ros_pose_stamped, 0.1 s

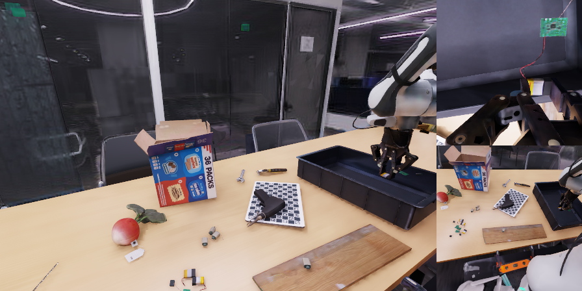R 402 -356 160, 0 -4 -100, -98 18 -1, 30. Camera 106 480 506, 83 -46 -32, -49 -87 -2
pose: {position: {x: 0.4024, y: -0.3559, z: 0.1603}, orientation: {x: 0.639, y: -0.769, z: 0.015, w: 0.010}}
gripper: {position: 0.0296}

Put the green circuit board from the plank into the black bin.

pose: {position: {x: 0.4156, y: -0.3883, z: 0.1247}, orientation: {x: 0.635, y: -0.772, z: -0.001, w: 0.002}}
gripper: {position: 0.0002}
